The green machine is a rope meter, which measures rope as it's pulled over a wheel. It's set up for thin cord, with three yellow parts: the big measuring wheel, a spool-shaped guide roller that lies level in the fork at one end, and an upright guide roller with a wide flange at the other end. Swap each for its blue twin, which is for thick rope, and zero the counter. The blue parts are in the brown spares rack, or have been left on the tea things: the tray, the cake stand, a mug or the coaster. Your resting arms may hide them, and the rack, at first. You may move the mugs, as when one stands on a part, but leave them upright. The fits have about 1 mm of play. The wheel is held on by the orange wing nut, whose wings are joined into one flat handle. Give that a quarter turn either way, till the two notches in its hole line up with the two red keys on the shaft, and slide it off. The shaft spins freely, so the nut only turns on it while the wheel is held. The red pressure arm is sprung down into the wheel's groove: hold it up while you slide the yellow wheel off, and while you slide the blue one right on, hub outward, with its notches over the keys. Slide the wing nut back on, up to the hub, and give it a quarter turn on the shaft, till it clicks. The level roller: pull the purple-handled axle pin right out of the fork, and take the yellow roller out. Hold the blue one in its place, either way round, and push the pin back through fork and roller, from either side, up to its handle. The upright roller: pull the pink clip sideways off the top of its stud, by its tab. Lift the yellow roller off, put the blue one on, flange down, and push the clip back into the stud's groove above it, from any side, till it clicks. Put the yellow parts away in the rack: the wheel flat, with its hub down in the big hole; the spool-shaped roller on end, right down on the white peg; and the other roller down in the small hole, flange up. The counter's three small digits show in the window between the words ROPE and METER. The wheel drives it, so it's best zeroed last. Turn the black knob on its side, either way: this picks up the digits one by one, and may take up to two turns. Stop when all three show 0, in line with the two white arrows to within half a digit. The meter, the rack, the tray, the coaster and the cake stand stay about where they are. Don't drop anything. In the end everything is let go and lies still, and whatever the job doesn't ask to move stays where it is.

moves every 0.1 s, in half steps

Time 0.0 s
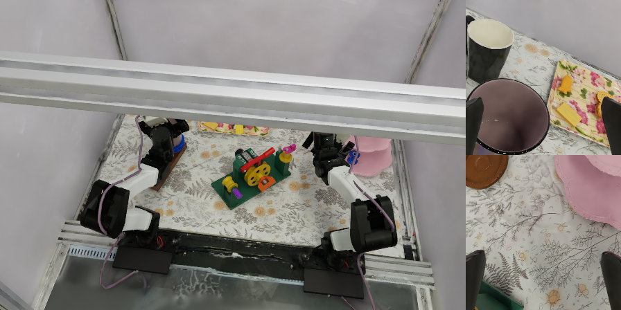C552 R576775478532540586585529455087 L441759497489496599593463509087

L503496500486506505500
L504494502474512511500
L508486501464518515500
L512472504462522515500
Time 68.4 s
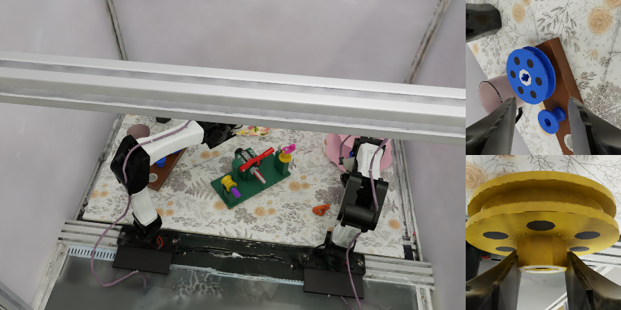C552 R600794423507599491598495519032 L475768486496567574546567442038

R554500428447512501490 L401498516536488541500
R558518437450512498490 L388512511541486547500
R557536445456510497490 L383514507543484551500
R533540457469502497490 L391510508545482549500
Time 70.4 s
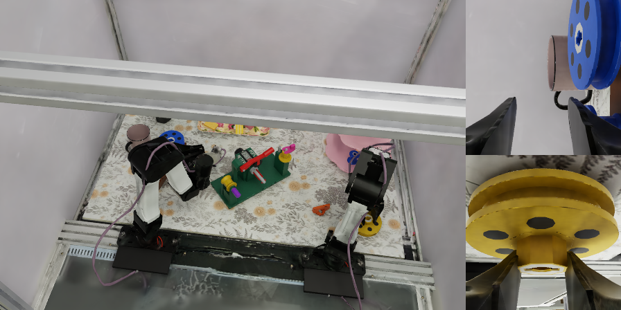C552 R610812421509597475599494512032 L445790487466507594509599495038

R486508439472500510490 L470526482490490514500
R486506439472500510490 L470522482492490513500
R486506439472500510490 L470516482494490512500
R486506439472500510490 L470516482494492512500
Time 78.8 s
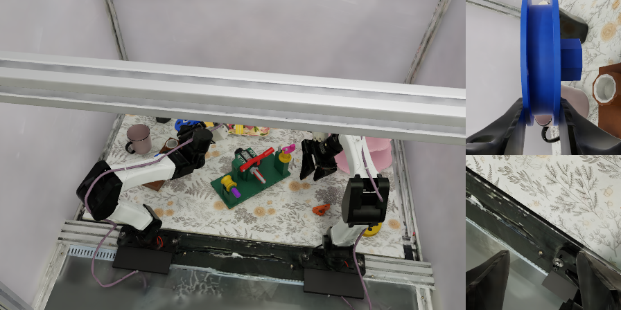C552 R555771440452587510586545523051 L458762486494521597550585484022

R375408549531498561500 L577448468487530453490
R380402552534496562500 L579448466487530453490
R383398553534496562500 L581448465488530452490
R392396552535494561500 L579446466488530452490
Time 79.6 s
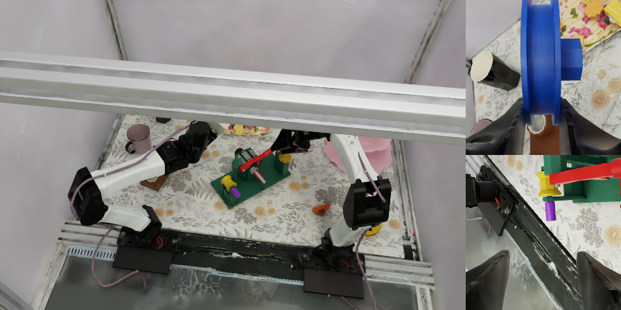C552 R529751455421554529561571535051 L475749477527524593576555464022

R432420526528490544500 L563450475495522465490
R432420526528488544500 L566440473496524459490
R435418529529488545500 L568438472496524456490
R443428520528488539500 L560444475497522461490
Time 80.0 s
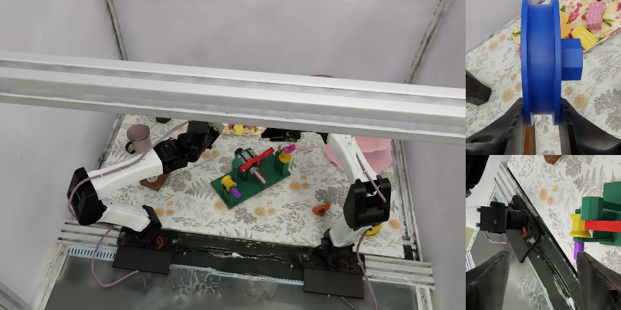C552 R521742462414537534549576542051 L481744473538522590580542457022

R448430520528486539500 L562442473498522460490
R454434518525486536500 L560440477500522461490
R457438518524486534500 L560436477501522460490
R460450513522488528500 L557436480501520463490
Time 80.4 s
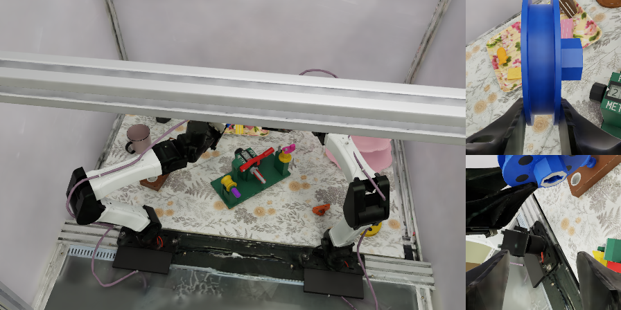C552 R516735467409521537538578549051 L486742471546519587581531450022

R471468504517488520500 L553436482502518464490
R480478492512488514500 L551436482503516466490
R484486487511488509500 L547438484504516468490
R487494485509488506500 L545442483504516470490
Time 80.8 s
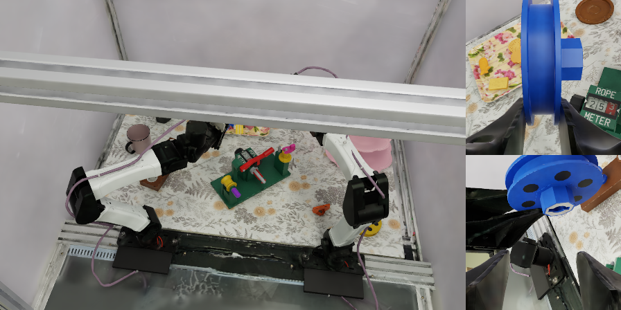C552 R514731468408515537534578552051 L490739469551515585582522447022

R487498485508488504500 L541442486504514470490
R488500484508488504500 L541444486503514473490
R490500485505490504500 L540444484503514473490
R493498490504494502500 L537448486504514478490
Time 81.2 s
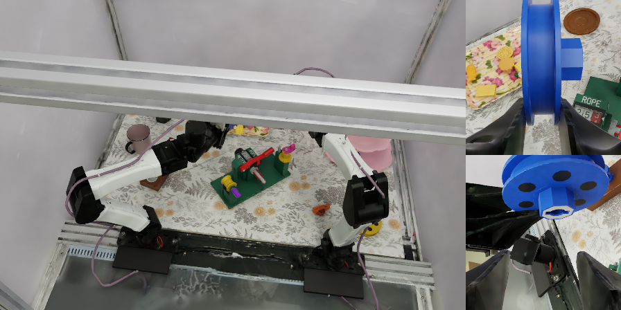C552 R513732467407513534531578555051 L492738468554512583582516445022

R497494495 L534452489505512479490
R499496498 L530454491505510482490
L526456492506510484490
L526460492505510487490
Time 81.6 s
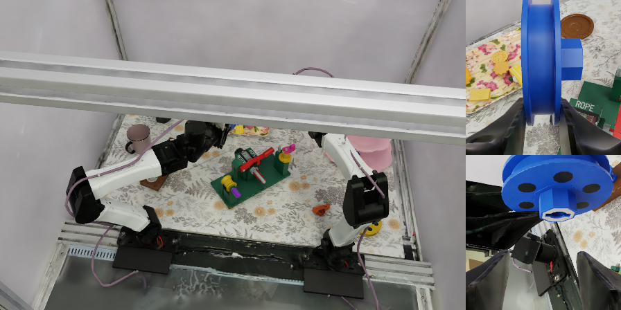C552 R512731466406512533529578556051 L493736467555511583582514444022

L524460493505510487490
L523464494505508489490
L517472496504506492490
L512488499
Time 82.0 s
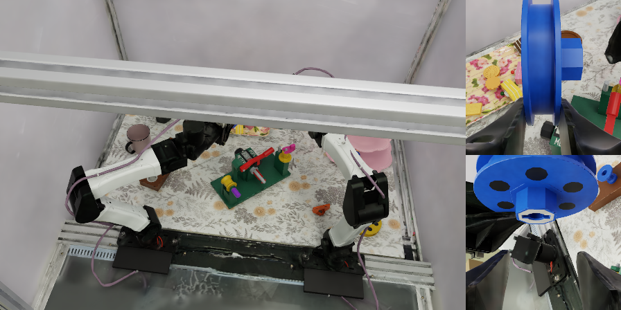C552 R512731466406512533529578556051 L495731466559505581580511441022

L506504501
L501510502
L498508501
L498506501
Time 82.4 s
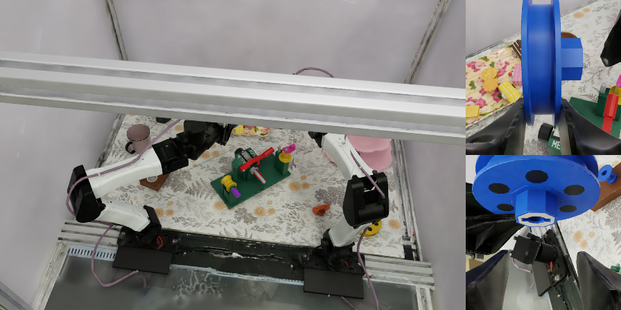C552 R512731466406512533529578556051 L496731466559505580580511441022

L497506500
L498504501
L498504501
L498504501
L498504501
L498504501
R485492506498502504494 L498504501
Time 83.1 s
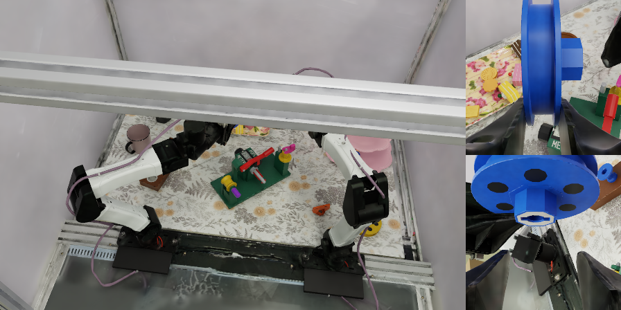C552 R512732466406512533530578555051 L496731466559505580580511441022

R472488512495502506494 L497504500
R469486515495504506495 L497504500
R469488522499504506500
R474490528
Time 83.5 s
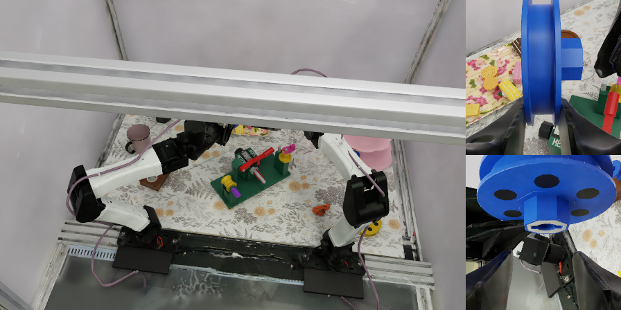C552 R508732466406513532529581552046 L496732466559506580580511441022

R475490530
R477488526505502504500
R480486524507500503500
R479484522507500503500
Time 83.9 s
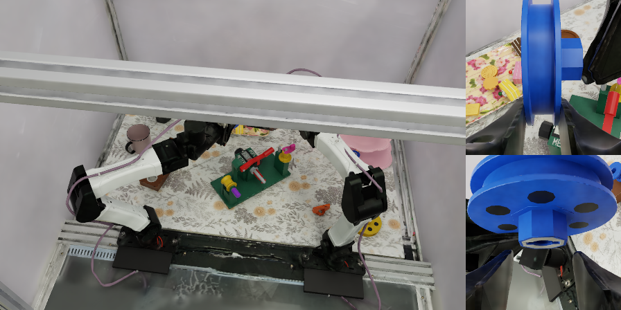C552 R505732467406513532529581551046 L496732466559506580580511441022

R481486521507500503500
R479488519507500503500
R485490518507500503500
R491486519507500503500
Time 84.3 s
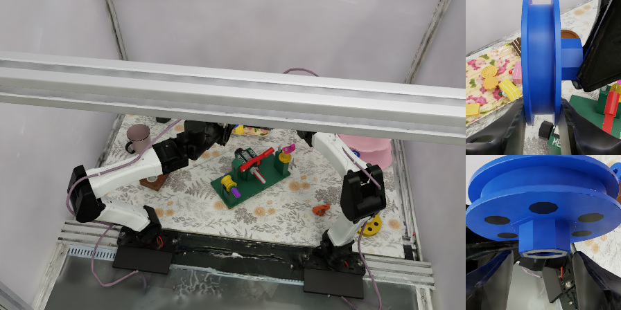C552 R503733467406514531529581551046 L496732466559506580580511441022

R494484519507500503500
R495484518508500504500
R495486518507500503500
R496490515505502504500
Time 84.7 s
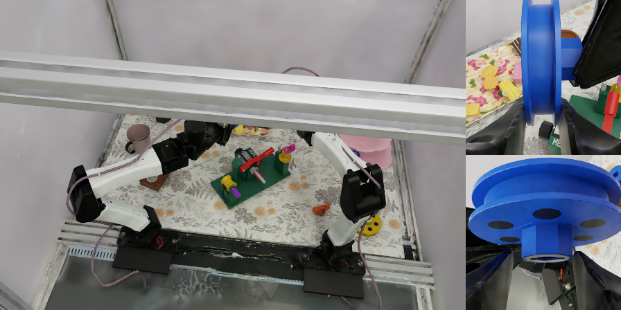C552 R503732468406513532528581552046 L496732466559506580580511441022

R496490515504502502460
R499492508504500502460
R501492504504500502467
R502492503504500502468
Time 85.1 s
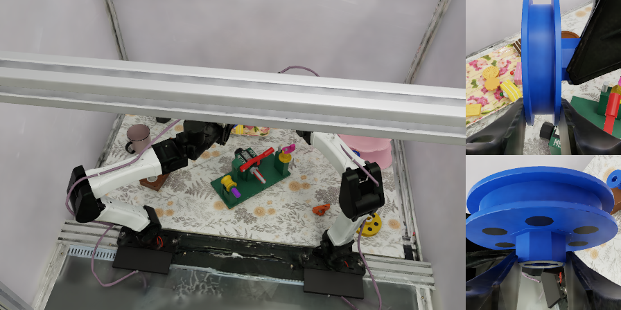C552 R502732469406512532528581552032 L496731467558505581580511441022

R501492502504500502468 L503504500
R500494503503500500468 L503504500
R498494501 L503504500
R498494501 L503504500
R500494500 L503504500
R501494502 L503504500
R501494502 L503504500
R500494500 L503504500
R500496500 L503506500
R500496500 L502506499
L502506499
L502506499
L503506498
L503506498
L502506499
L498506501
L495504503497500500490
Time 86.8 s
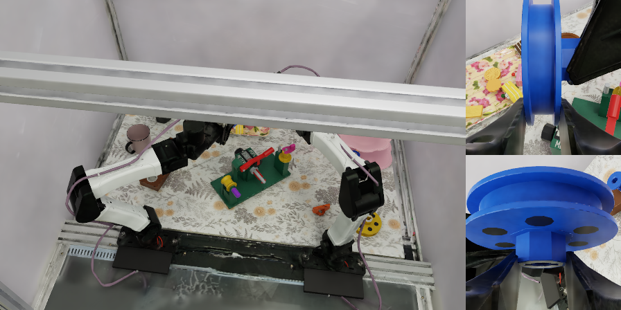C552 R502731470406512532528580553032 L495731467558505581580511442022

L497504502498500501521
L497506502498500501521
L497506500498500501520
R500506497 L492504506
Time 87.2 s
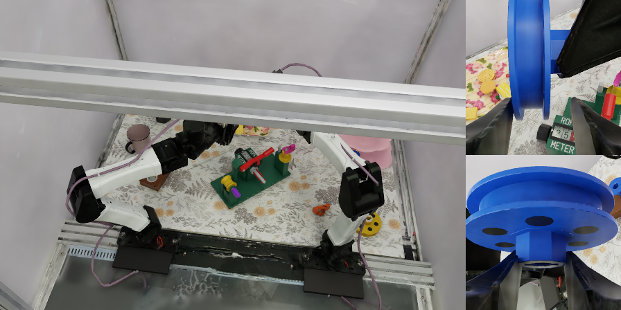C552 R502729470406510532527579555032 L497731466561505579578511439042

R500514497 L489504505498494501500
R500514497 L487504509498492501500
R502514496 L487504506498492501500
R502514496 L489500505500492500500
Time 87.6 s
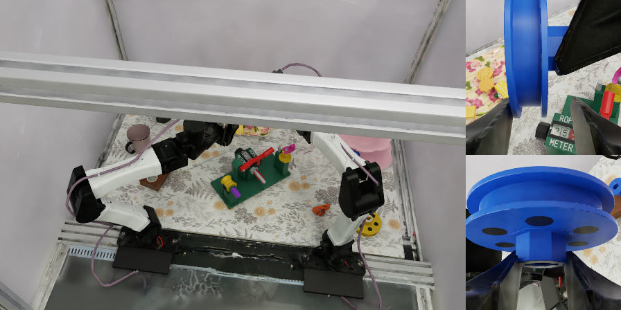C552 R502729470406510532527579555032 L497731466561506579578511438042

R502514496 L491500504500494500500
R499514496 L476502487500492503500
R499512496 L462506470498492504500
R500510497 L454506452498496504500
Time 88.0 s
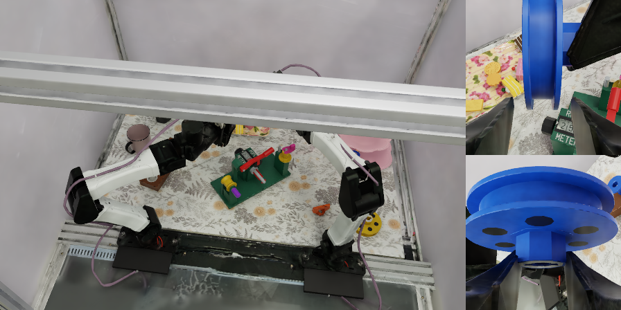C552 R502730470406511532528580554032 L493731464558506581580511441042

R502506499 L457508439498500504500
R521518481509506489490 L468518454492504510500
R541530461518510477490 L480528472488506514500
R540524462518508477490 L490532490489504515500
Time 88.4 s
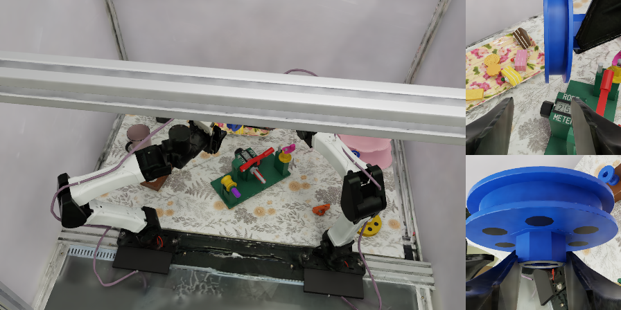C552 R504735466407516534533578553032 L487731457560508580579510440042

R542518456529508472490 L500524497488508514500
R543526460534510469490 L507514503486512512500
R549552458536512460490 L509500520485510510500
R552562456535514456490 L511492534485506510500
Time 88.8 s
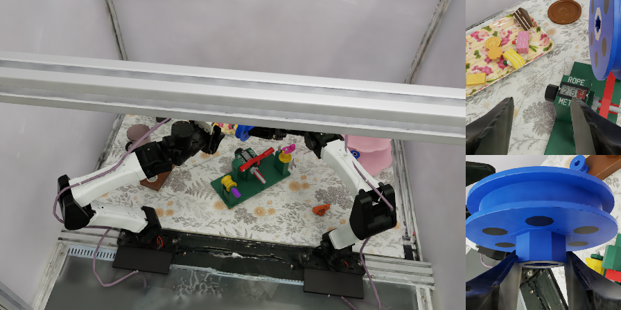C552 R511738459412523542546565561032 L486734460559517579579512439042

R551560462538514454490 L525504539479510515500
R547562462538514454490 L535518536473516521500
R546568468540514452490 L552534532465522527500
R546568472540516452490 L560542526462526529500
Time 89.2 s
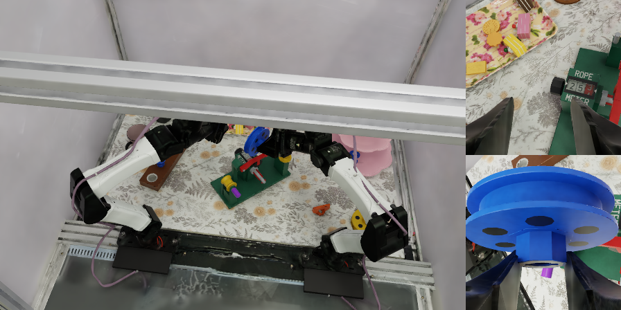C552 R518747451420532551560543567032 L490737469557534575576513436042

R545568481540516452490 L569552518459526532500
R544564486540516452490 L567552512457526530500
R541562493538518454490 L569554501459524529500
R539562497539518455490 L570560492460524530500
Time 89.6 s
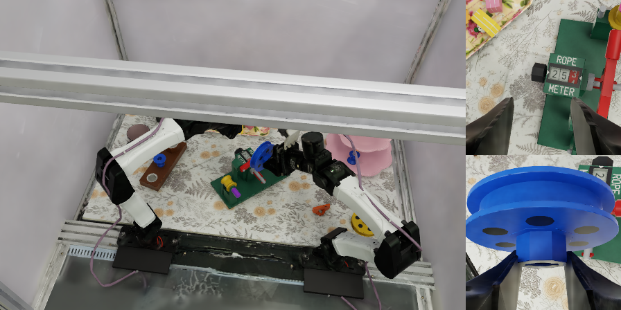C552 R523758445430538560570518570032 L501745473556557561568510428042

R531544505532516465490 L550548484470520523500
R530536511531516468490 L549550475471518521500
R526526516534518471490 L550550470471516521500
R521526512532516473490 L557542470474516518500
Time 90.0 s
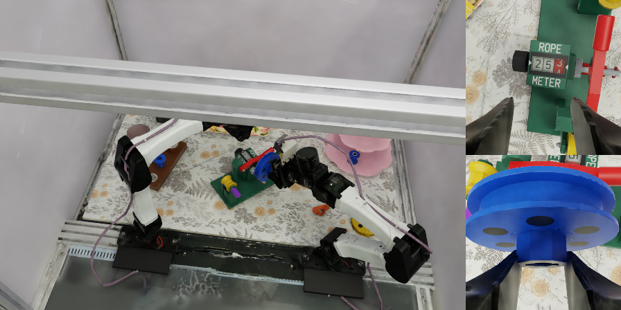C552 R527767442440543567574498567032 L508753473551571549563508423042

R520528511533514474490 L567552467471516521500
R520524518536516475490 L565562464469516522500
R519518521536516477490 L559556466471514521500
R517526517539518472490 L555556471474512516500
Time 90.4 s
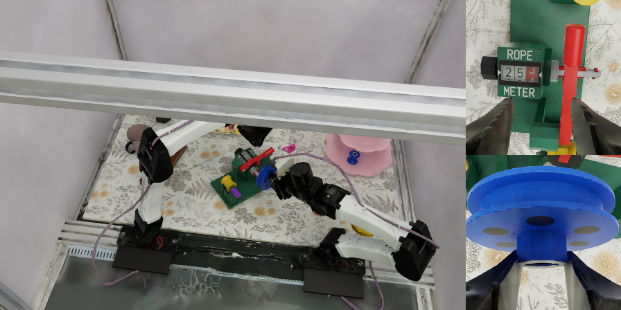C552 R529776440448543573574480564032 L518762471545582536558504419042

R517530520543520470490 L552558476478510511500
R515544521546522465490 L540554484485508506500
R517550525546524465490 L535550490490506502500
R510530535545526481490 L528530490493506500500
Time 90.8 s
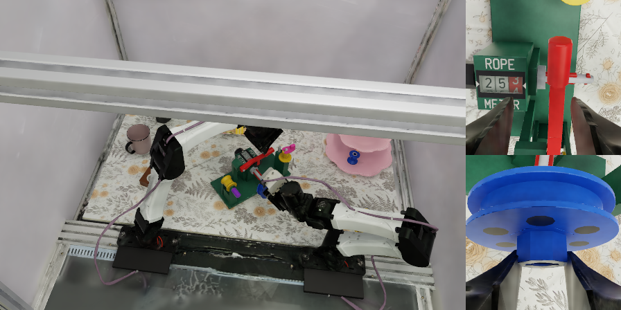C552 R530789439458540581569456558032 L522771471540587530557502418042

R502514538541524496490 L523514491496506498500
R498496536533518509490 L521510488498506497500
R494490529525514514490 L519506489498506497500
R492488523518510515490 L519504489498506497500
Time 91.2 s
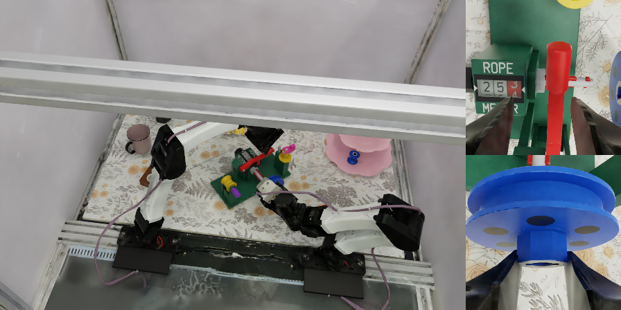C552 R531796442464534587569448549032 L523772471540587530557502418042

R494496519512508511490 L516506488498506497500
R498500514509506506490 L516506488498506497500
R501500512508506504490 L513504494
R500498510510506503490 L505504497
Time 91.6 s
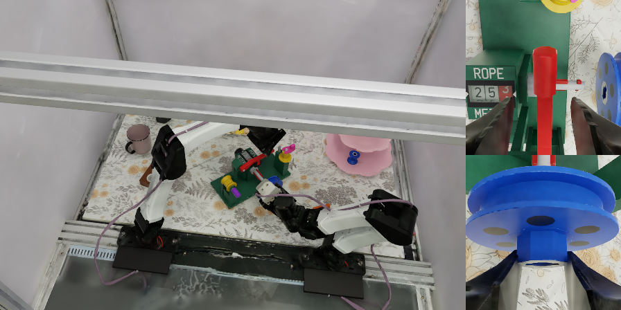C552 R530798443464532587570448548032 L525772469543586528555500417042

R501502512508506501490 L500506500
R502500510507506500490 L498504501
R504498512506506501490
R501496512506506501490 L496502501
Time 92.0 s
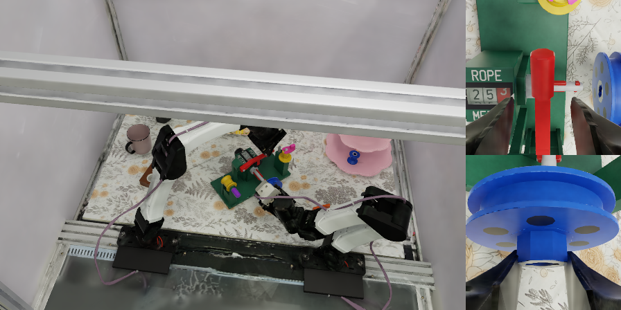C552 R530800443464532588570447548032 L525772469543586528555500416042

R502500510506506501490 L496502501
R504500509504504499490 L496504501
R504494509506506501490 L496502501
R504488509507506503490
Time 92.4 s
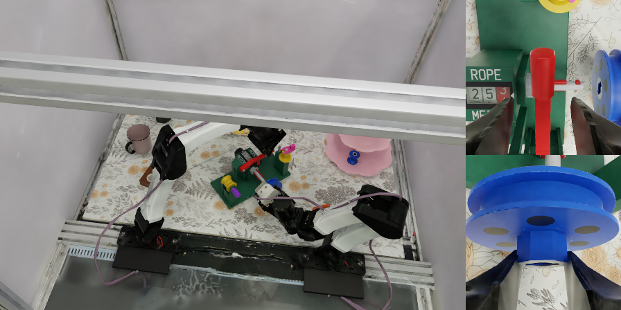C552 R530802443465533588570447548032 L525772469542586527555500416042

R501488509507504503490
R503490508506504501490
R503492508504504499490
R505496507
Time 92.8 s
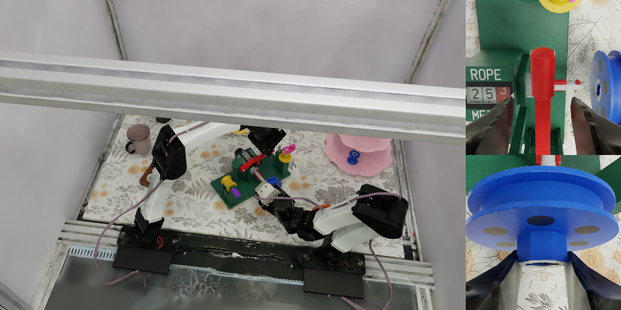C552 R530801444465531588571447547032 L525773469542586527555500416042

R505498504
R502498503
hold
hold
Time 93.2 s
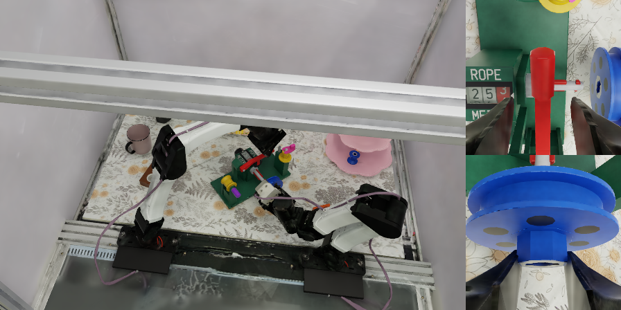C552 R531800444466530589571446545032 L525773469542586527555500416042

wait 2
R495496503502502499490 L509508509502500496500
R492494510 L517518517504498495500
R489494512 L520528518504498495500
R483490514 L521532517
R479484515503500505490 L518532515
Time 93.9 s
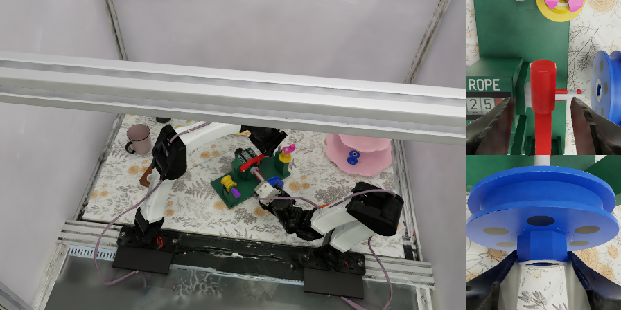C552 R532802445469532589570444545032 L527776470544585528555500416042

R475482517505498507490 L515530511500500500500
R477482516503500508490 L512524511
R478484518502500506490 L511520509
R476484512502498506490 L510514508
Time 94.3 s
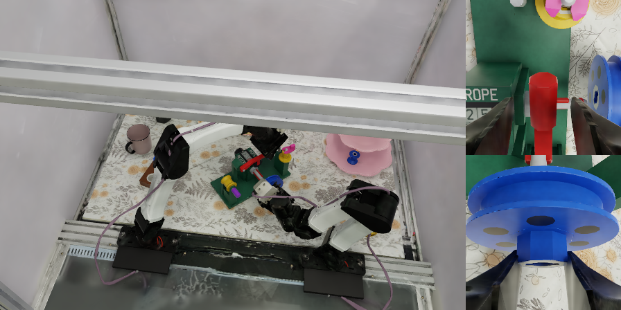C552 R531802447470531590570444543032 L528779471543586528555500416042

R480484509502496506490 L509510506
R481488504501496504490 L506510505
R481488504501496504490 L505510504
R481488504501496504490 L505510504
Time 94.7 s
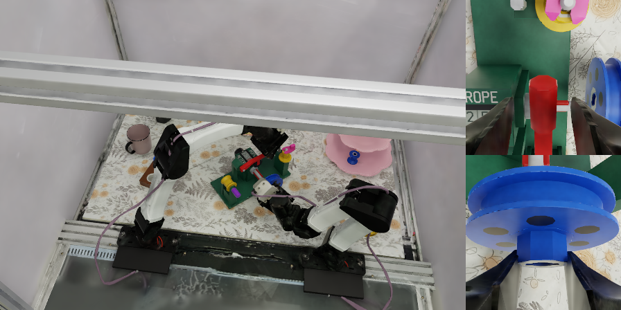C552 R531801447470531590571444543032 L528779471544585528555500416042

R481488504501496504490 L505510504
R482490503501496504490 L504510502498500501460
R487496499 L501506502498500501460
R493500497 L501500502500500500472
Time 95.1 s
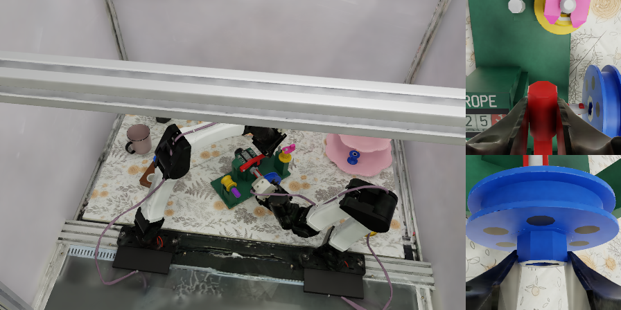C552 R529800448469530590571445543032 L529780471543586528554500416018

R496502498 L501500502500498500483
L501500502500498500483
L501500502500498500483
L506486505506498488490
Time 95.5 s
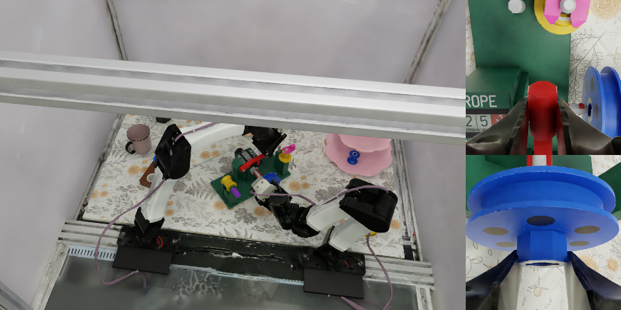C552 R529800448468530590571445544032 L529780471543586528554500416018

L510474508513498481490
L513470508516498477490
L510466503514498475490
L507462500514498475490
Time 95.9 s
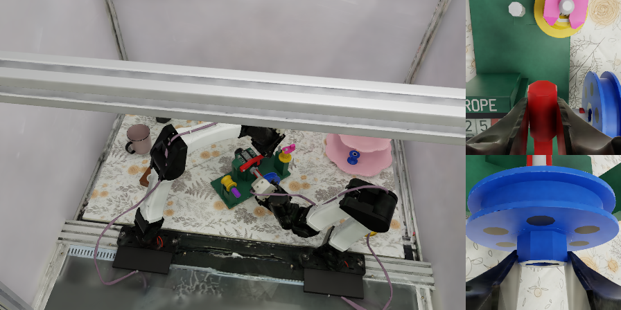C552 R528800448468530590571445544032 L529780471548583530554499416018

L502458496514498475490
L502458496512498479490
L497454495512498482490
L494454495512498482490
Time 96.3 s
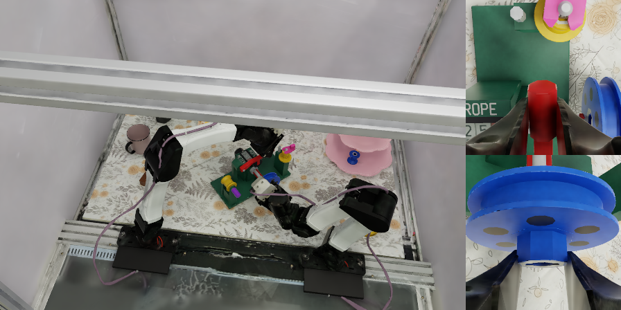C552 R528800448468530590571445544032 L529779471554578533554499416018

L490450492512498479490
L490452492512498482490
L490456492508498487490
L490462492506498491490
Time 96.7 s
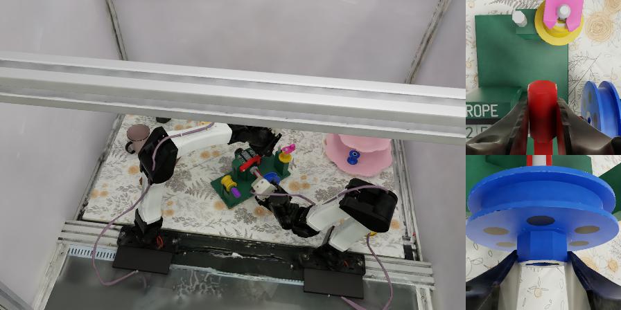C552 R528800448468530590571445544032 L529778471558573536554499416018

L490464492504498492490
L490464492504498492490
L490464492504498492490
L491466494504498495490
